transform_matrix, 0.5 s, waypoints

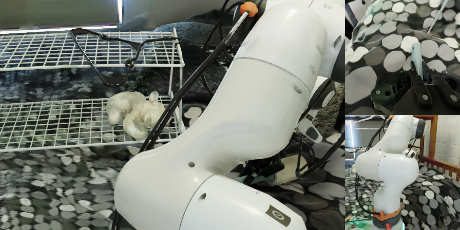R 526 170 350, -55 33 -76, 52 86 0, 21. Camera -400 -218 1081, 73 48 -49, 55 -83 0
matrix: -0.653 0.517 -0.554 0.526 0.395 0.856 0.334 0.170 0.647 -0.001 -0.763 0.350; gripper: 0.021

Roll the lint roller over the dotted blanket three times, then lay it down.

matrix: -0.669 0.504 -0.546 0.534 0.394 0.863 0.315 0.167 0.631 -0.004 -0.776 0.339; gripper: 0.000
